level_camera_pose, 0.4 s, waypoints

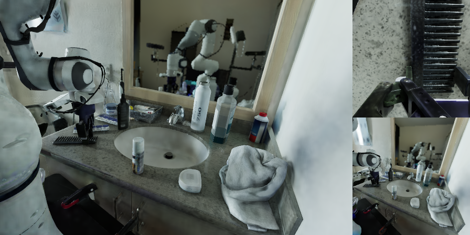R -329 381 622, 1 100 -2, -18 2 98, 61. Camera 389, 4 38 93, 100 -10 0
R418595406501600498482502598061

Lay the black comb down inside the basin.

R425587405501600498482502598021
